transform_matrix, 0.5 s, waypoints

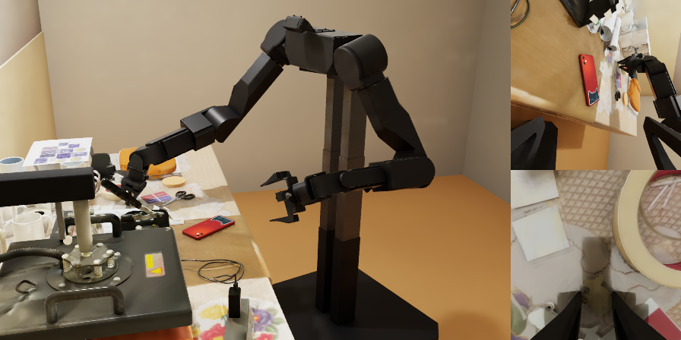R 673 -315 13, 22 -18 -96, -64 -77 0, 30. L 420 201 146, 57 -71 -42, 0 -51 86, 100. Base. Camera 1202 1498 798, -46 -82 -34, -87 49 0
right matrix: 0.733 -0.643 0.223 0.673 -0.617 -0.766 -0.182 -0.315 0.288 -0.004 -0.958 0.013; gripper: 0.030
left matrix: 0.824 0.004 0.567 0.420 0.489 -0.510 -0.708 0.201 0.286 0.860 -0.422 0.146; gripper: 0.100
base: 0.000 0.000 0.000

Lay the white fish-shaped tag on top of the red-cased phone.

right matrix: 0.740 -0.653 0.165 0.657 -0.635 -0.758 -0.152 -0.305 0.224 0.008 -0.975 0.016; gripper: 0.024
left matrix: 0.824 0.004 0.566 0.420 0.489 -0.508 -0.709 0.201 0.285 0.861 -0.421 0.146
